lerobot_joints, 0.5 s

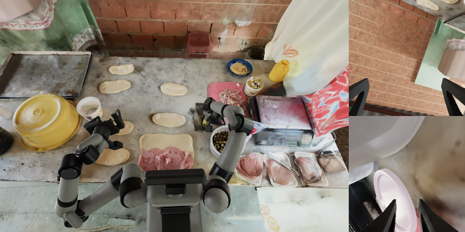R joints 53 169 52 -94 13 -22 -86, 438 -332 22, -24 -70 -67, 43 55 -72, 27. L joints 34 67 127 -140 19 -48 -78, 275 255 445, 94 -1 -34, -11 94 -33, 89. Camera -133 16 1102, 51 -3 -86, -5 -100 1
{"right_j1.pos": 52.7, "right_j2.pos": 169.3, "right_j3.pos": 52.1, "right_j4.pos": -94.3, "right_j5.pos": 12.5, "right_j6.pos": -21.9, "right_j7.pos": -85.6, "right_grip.pos": 30, "left_j1.pos": 33.9, "left_j2.pos": 66.9, "left_j3.pos": 126.9, "left_j4.pos": -140.1, "left_j5.pos": 18.7, "left_j6.pos": -48.5, "left_j7.pos": -78.1, "left_grip.pos": 99}

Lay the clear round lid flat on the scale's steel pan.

{"right_j1.pos": 53.4, "right_j2.pos": 169.2, "right_j3.pos": 51.1, "right_j4.pos": -93.5, "right_j5.pos": 10.7, "right_j6.pos": -22.3, "right_j7.pos": -84.4, "right_grip.pos": 31, "left_j1.pos": 33.9, "left_j2.pos": 66.9, "left_j3.pos": 126.9, "left_j4.pos": -140.1, "left_j5.pos": 18.7, "left_j6.pos": -48.5, "left_j7.pos": -78.1, "left_grip.pos": 99}
